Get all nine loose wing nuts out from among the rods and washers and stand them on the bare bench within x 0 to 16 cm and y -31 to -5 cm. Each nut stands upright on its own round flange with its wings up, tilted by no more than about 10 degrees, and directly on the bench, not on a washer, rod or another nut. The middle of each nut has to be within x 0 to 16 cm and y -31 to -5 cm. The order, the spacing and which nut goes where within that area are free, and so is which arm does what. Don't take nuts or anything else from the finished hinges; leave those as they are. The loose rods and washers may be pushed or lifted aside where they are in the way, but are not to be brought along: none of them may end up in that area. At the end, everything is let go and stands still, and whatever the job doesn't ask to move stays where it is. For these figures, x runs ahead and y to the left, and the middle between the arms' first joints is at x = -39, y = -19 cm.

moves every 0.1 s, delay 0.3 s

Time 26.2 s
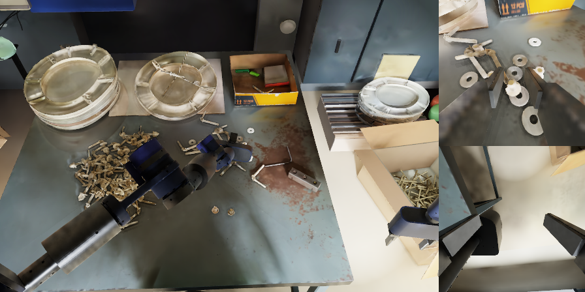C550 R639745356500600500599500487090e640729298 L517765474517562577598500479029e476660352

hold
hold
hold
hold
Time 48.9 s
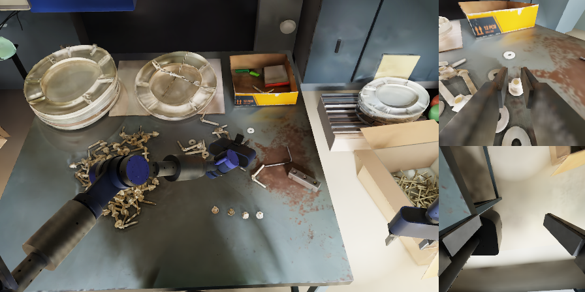C550 R639745356500600500599500487090e640729298 L528763476541547578589500454018e448668370

L500494500
hold
hold
hold
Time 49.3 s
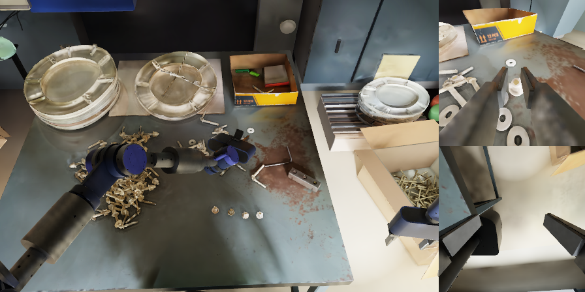C550 R639745356500600500599500487090e640729298 L527757476541546579589500454018e447661372

hold
L501499496
L502497492
L507494476500501501500
L512491462500502501500
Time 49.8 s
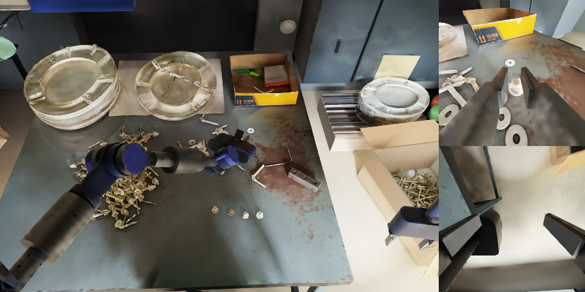C550 R639745356500600500599500487090e640729298 L527757475541546579589500454018e447659372

L516491449500503502500
L518490442500503502500
L519492440500503502500
L519495439500503502500e524479487
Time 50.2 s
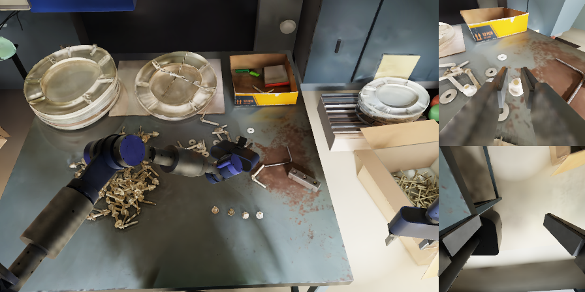C550 R639745356500600500599500487090e640729298 L530755462541547578588502452018e448653373

L520500439500503502500e528484483
L520502439500504502500
L520505439500504502500
L519509438500503502500
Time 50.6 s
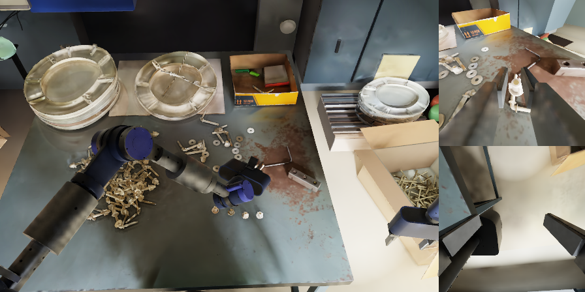C550 R639745356500600500599500487090e640729298 L539752436543549576586504449018e455644370

L518511442500503502500
L517512445500503502500
L512516462
L508520477500502501500
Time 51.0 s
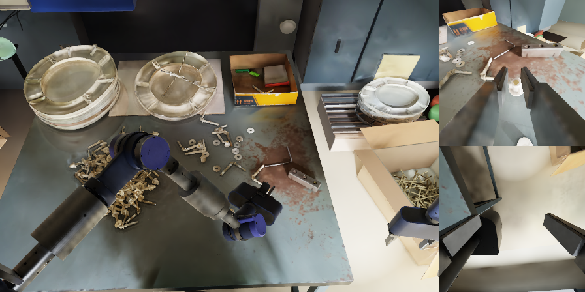C550 R639745356500600500599500487090e640729298 L547754411545549574583506445018e465643363

L503519489
L500515498e497517501
L500510499e495513503
L499506499
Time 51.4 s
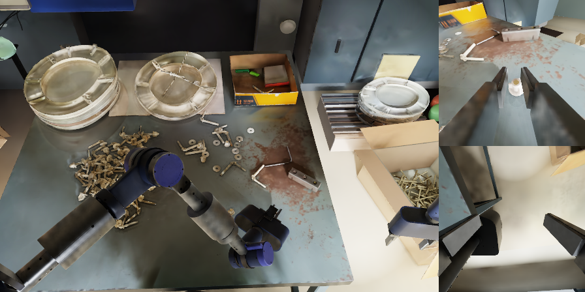C550 R639745356500600500599500487090e640729298 L551762396546551572581508442018e471649357

L500503500
L500502500
hold
hold
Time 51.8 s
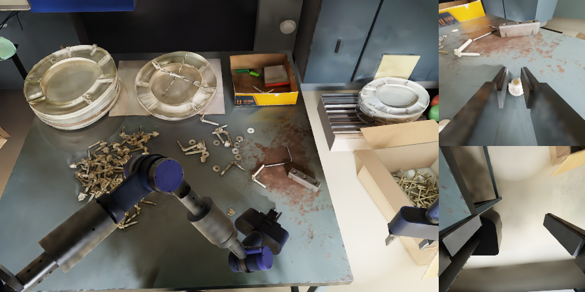C550 R639745356500600500599500487090e640729298 L551765396547550573581508442018e470653357

hold
hold
L500501500500500500522
L500501500500500500522
L500501499500500500507
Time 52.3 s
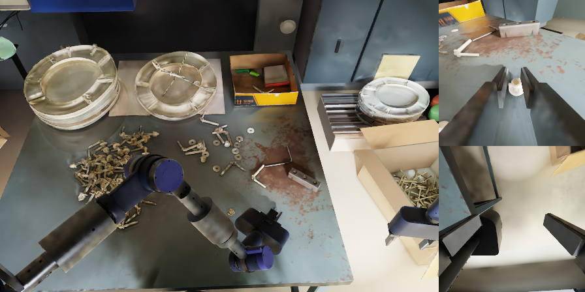C550 R639745356500600500599500487090e640729298 L552765396547550573581508442018e470654357

hold
hold
hold
L499497499
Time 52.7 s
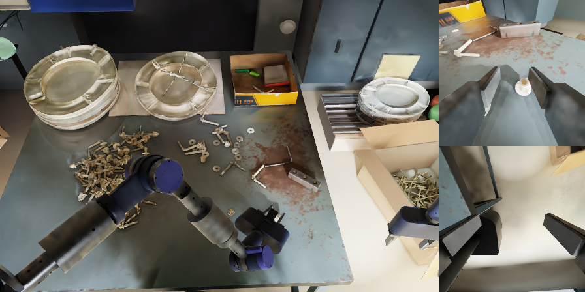C550 R639745356500600500599500487090e640729298 L552765397547550573582508443040e470654357

L498495498
L496488495
L494482492
L489483501498498500500
L483486511496496500500
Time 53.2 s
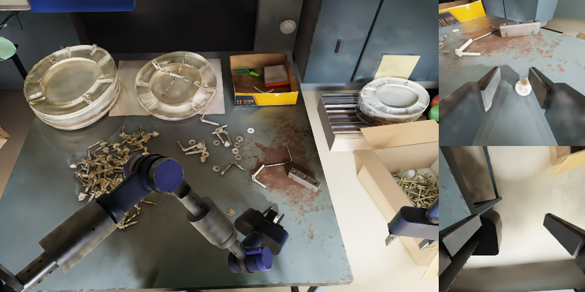C550 R639745356500600500599500487090e640729298 L551765395547550573581508442040e470652357

L471490526494492500500e475484522
L462493538492489500500e467483526
L456494544491487500500
L454493545491486501500
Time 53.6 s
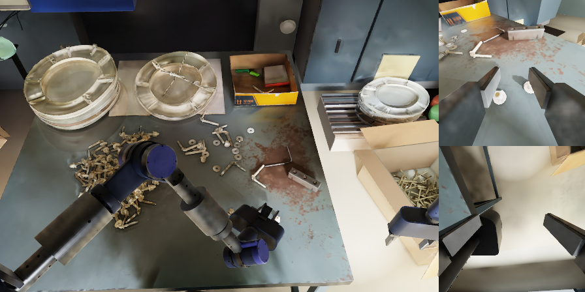C550 R639745356500600500599500487090e640729298 L544759397543554572584506445040e466645362

L453494546491486501500
L453495546491486500500
L454497545492486500500
L454498545493485501500
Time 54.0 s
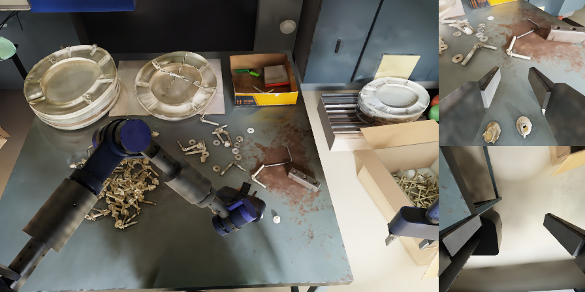C550 R639745356500600500599500487090e640729298 L525757414529565571592501462040e452638372

L454499545493485501500
L454500544493485501500
L456502541494485501500
L461503538495487501500
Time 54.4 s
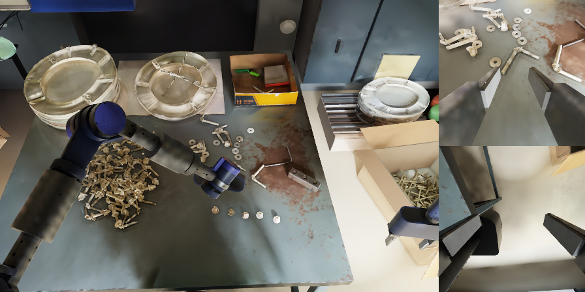C550 R639745356500600500599500487090e640729298 L505756433513573567598499482040e439633378

L474508526497491500500
L486513516498495500500e501510501
L494511508e504507499
L499507503
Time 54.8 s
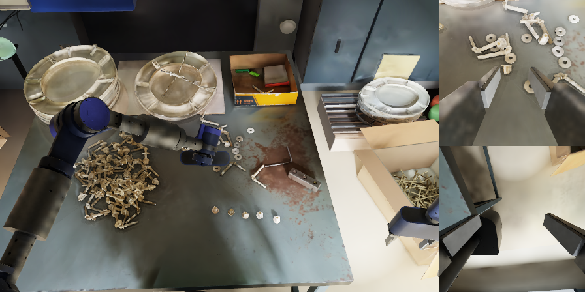C550 R639745356500600500599500487090e640729298 L488757451499578562600501501040e431633381

L500502502
hold
hold
hold
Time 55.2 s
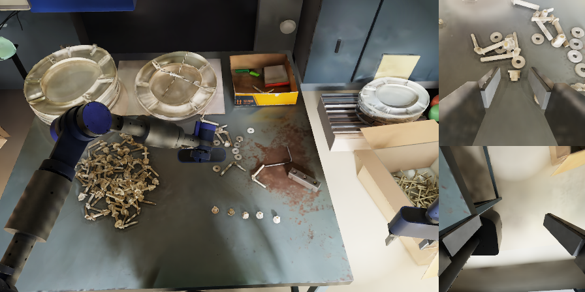C550 R639745356500600500599500487090e640729298 L485761454497580561600501504040e431637381

L500502500497497499500
L500504500492495499500
L501504500491494499500
L500504500491493499500
L500506500495496499500
L500506502
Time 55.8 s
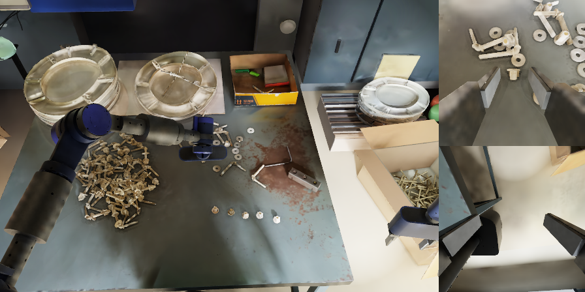C550 R639745356500600500599500487090e640729298 L486762454495584555600501508040e430639381

L499507501
L500507501
L500506502
L500507502
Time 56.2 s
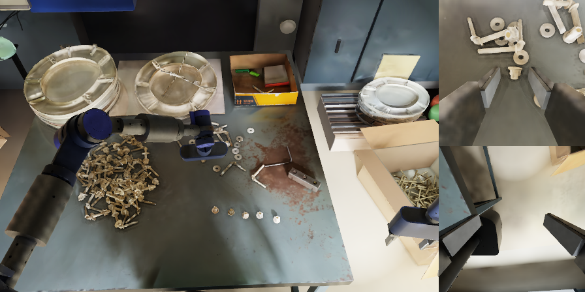C550 R639745356500600500599500487090e640729298 L485764454493587549599500513040e430643381

L500506501
L499505501
L499504501
L500504501
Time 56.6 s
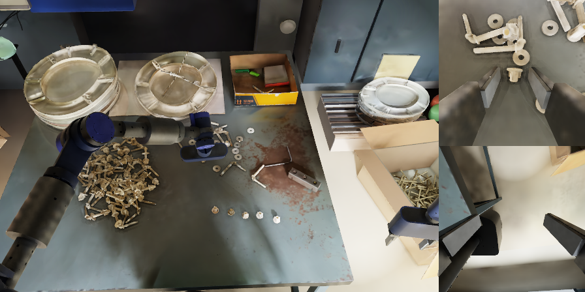C550 R639745356500600500599500487090e640729298 L485767455493587549599500513040e430645381

L500503501
hold
hold
hold
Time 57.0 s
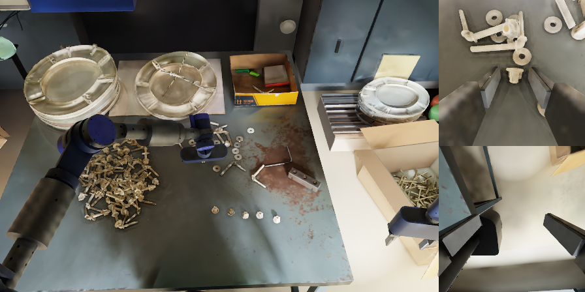C550 R639745356500600500599500487090e640729298 L485768456493587549599500513040e431647381

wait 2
L500500500500500500495
L500500500500500500495
L500500500500500500493
L500500500500500500493
L500500500500500500493
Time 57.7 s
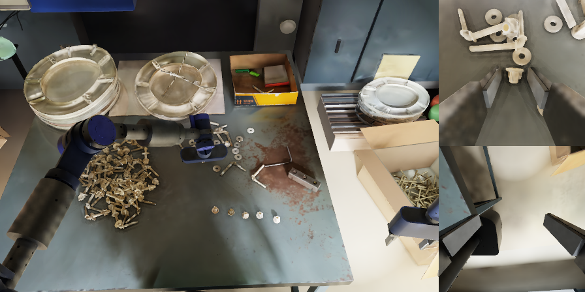C550 R639745356500600500599500487090e640729298 L485769456494587549599500513036e431647381

L500500500500500500493
L500500500500500500493
L500500500500500500493
L500500500500500500493
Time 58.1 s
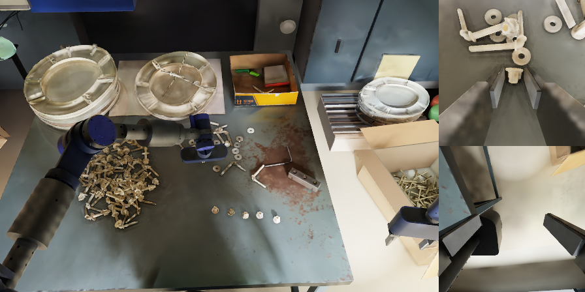C550 R639745356500600500599500487090e640729298 L485769456494587549599500513026e431647381

L500500500500500500495
L500500500500500500495
L500498500500500500507
L500496500
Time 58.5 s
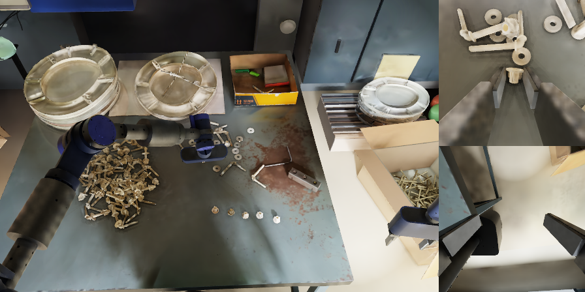C550 R639745356500600500599500487090e640729298 L485769456494587549599500513024e431647381

L500490499
L500486499
L500485500
L501486499
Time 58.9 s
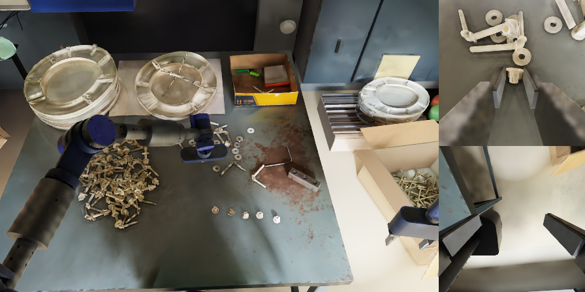C550 R639745356500600500599500487090e640729298 L485768456493587549599500513024e431646381

L501491499
L500495500
L500497500
hold
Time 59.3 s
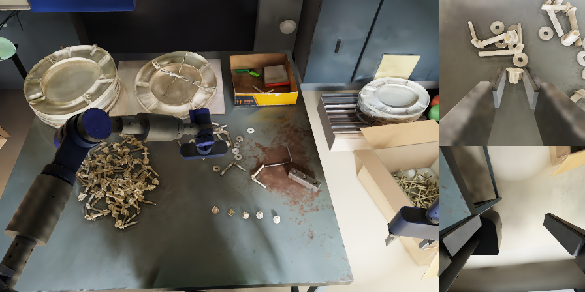C550 R639745356500600500599500487090e640729298 L485762455493587549599501512024e429642381

hold
hold
L501498496499499498500
L501496492498497495500
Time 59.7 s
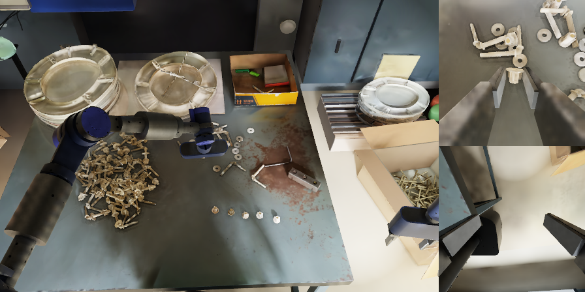C550 R639745356500600500599500487090e640729298 L485761455493587549599501513024e428641382

L504490476492492485500
L507486461487488477500
L509485449481484472500
L509486442476480468500
L509492439472479470500
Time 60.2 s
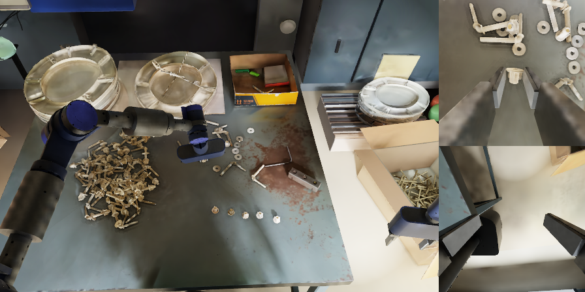C550 R639745356500600500599500487090e640729298 L487759447503591541597487522024e418638383

L509497439469480473500
L509504438465481476500
L508509436462481478500
L507515441464484483500
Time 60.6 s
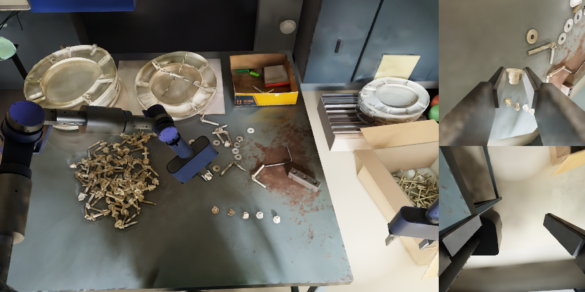C550 R639745356500600500599500487090e640729298 L492754422538592512572463558024e390643383

L507518445465487486500
L504523461475492491500
L502525478486496496500
L501520490493498499500
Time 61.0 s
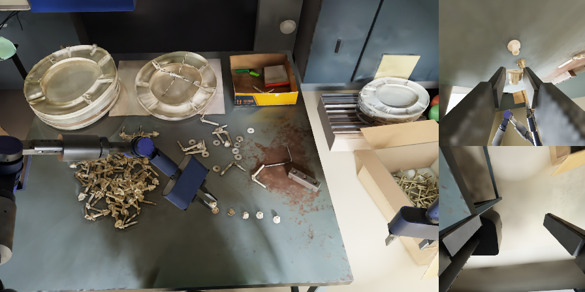C550 R639745356500600500599500487090e640729298 L496757395565573479544485588024e373663377

L500516497
L500510500
L500506499
L500503500
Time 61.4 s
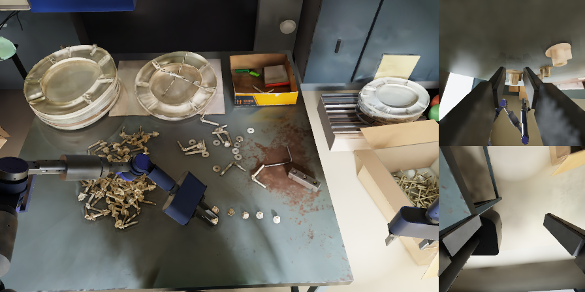C550 R639745356500600500599500487090e640729298 L497766386571564470538501592024e372676373

hold
hold
hold
hold
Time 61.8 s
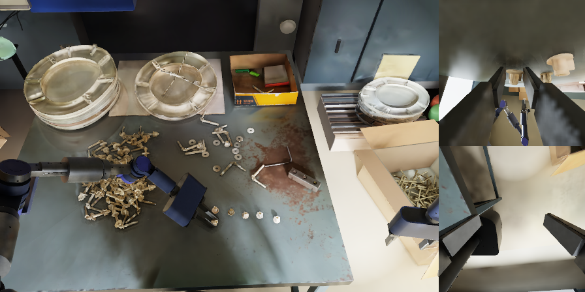C550 R639745356500600500599500487090e640729298 L497769386571564470538501592024e373678372

hold
L500500500500500500514
L500500500500500500512
hold
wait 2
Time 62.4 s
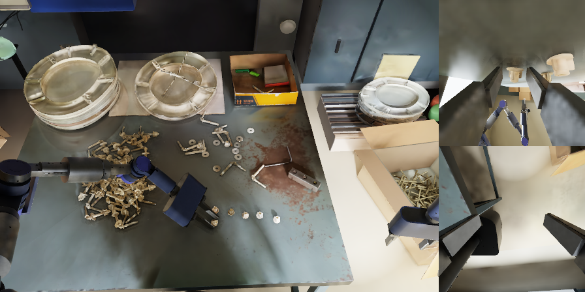C550 R639745356500600500599500487090e640729298 L497769386571564470538501592035e373678372

hold
L499498500
L498496500
L496489502
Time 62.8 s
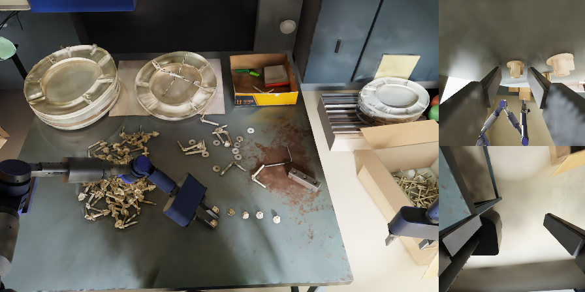C550 R639745356500600500599500487090e640729298 L497769386571564470538501592036e372678372

L493482504
L492482511506502499500
L492483518512503499500
L492485534523506500500
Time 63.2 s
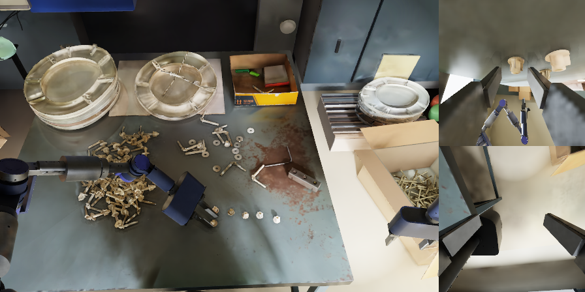C550 R639745356500600500599500487090e640729298 L496766387571564470538501592036e371676372

L491486548534510500500
L490486556539513503500
L489487560541514505500
L489488561541516508500
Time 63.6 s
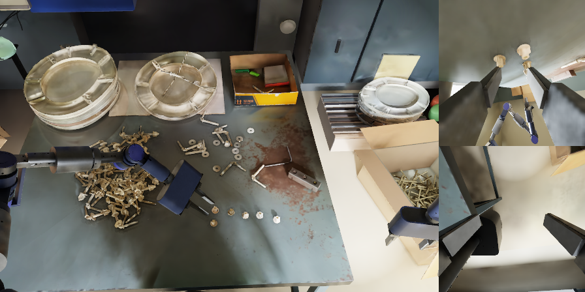C550 R639745356500600500599500487090e640729298 L492759398569570482545477586036e367669373

L489490560539516512500
L488492561539516516500
L490491562539517518500
L489496560536518521500e530477512
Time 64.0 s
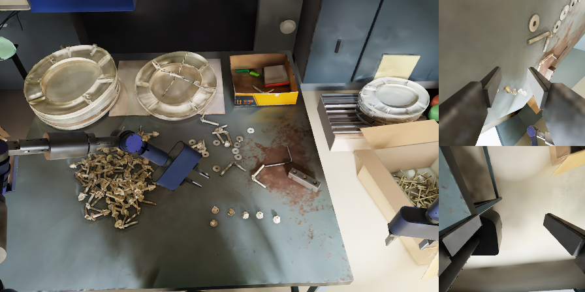C550 R639745356500600500599500487090e640729298 L487754424561578513566441546036e367659376

L490497560535517524500e533485510
L491500554530514524500
L493502548525513523500
L497507533515508515500
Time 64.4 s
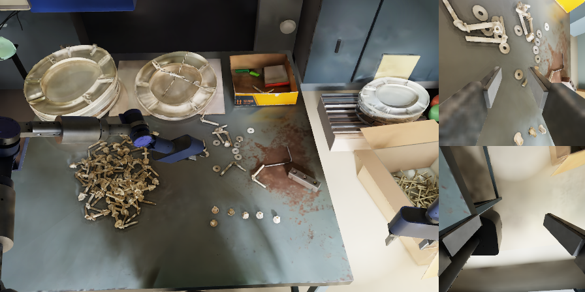C550 R639745356500600500599500487090e640729298 L482752450546578544588452494036e378648381

L501512518507504507500
L501511508503502503500
L501507503
L500503501
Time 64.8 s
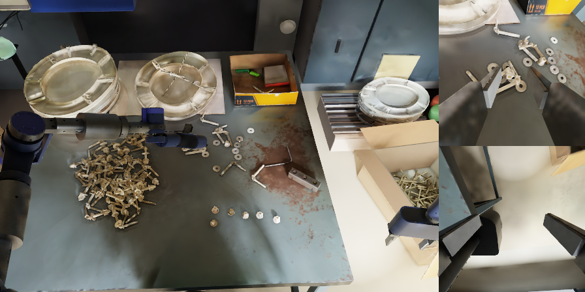C550 R639745356500600500599500487090e640729298 L480753468533572561594483469036e390648384

hold
hold
hold
L501503501498500501500
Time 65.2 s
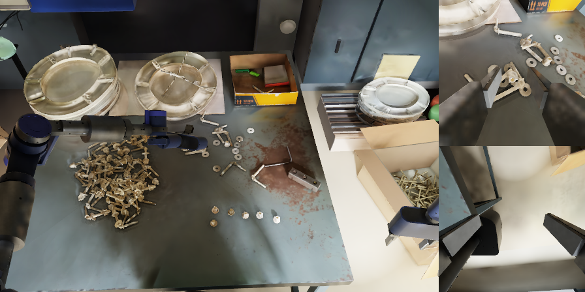C550 R639745356500600500599500487090e640729298 L480756469533571562594485468036e392650384

L501506501496500502500
L501506500495499503500
L502504501495499502500
L502506501495500502500
L501506501495500502500
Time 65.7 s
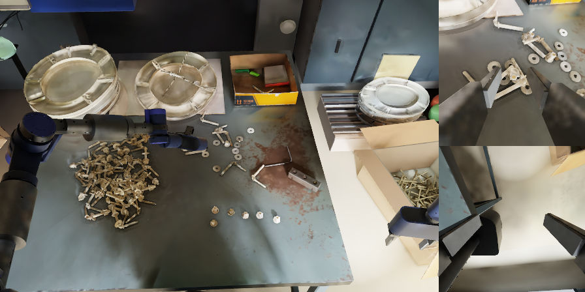C550 R639745356500600500599500487090e640729298 L480758469531575559594486468036e395649384

L501507501
L502509501
L502507501
L501504501
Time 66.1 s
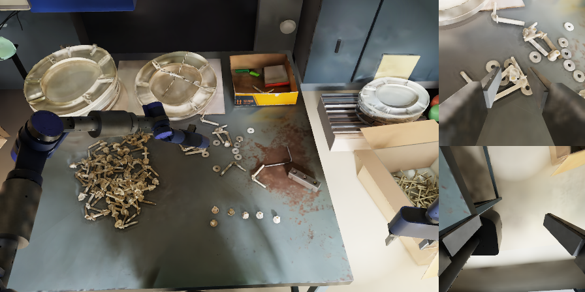C550 R639745356500600500599500487090e640729298 L481760470528579554594488469036e399648384

L501504501
L501504501
L500504501
L500503501
